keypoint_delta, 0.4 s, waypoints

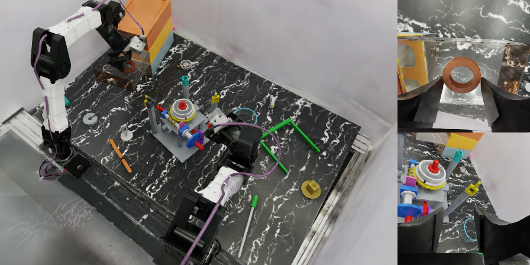R 69 876 596, -50 9 86, 72 -51 47, 50. L -274 971 914, 45 88 -14, -30 0 -95, 61. Camera 1105, 1 85 53, 100 -1 0

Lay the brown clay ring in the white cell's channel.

R500500500503498502496503498 L500456481507507561478503484
